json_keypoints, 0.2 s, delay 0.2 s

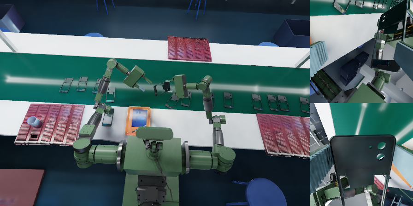R 536 -86 241, 39 69 -61, -69 -22 -69, 74. L 514 77 259, -26 -81 -53, 21 -58 78, 85. Camera -193 2 1247, 50 1 -87, 5 -100 2
{"right": {"points": [488.8, -168.1, 314.5, 568.3, -75.3, 273.5, 503.3, -95.9, 208.7]}, "left": {"points": [545.1, 173.6, 322.6, 524.6, 46.1, 300.3, 502.7, 107.7, 217.5]}}

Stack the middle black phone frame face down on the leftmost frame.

{"right": {"points": [522.3, -172.2, 346.0, 591.8, -67.7, 333.2, 549.8, -76.8, 268.1]}, "left": {"points": [576.8, 155.4, 351.1, 554.0, 27.2, 367.1, 525.5, 64.2, 272.0]}}
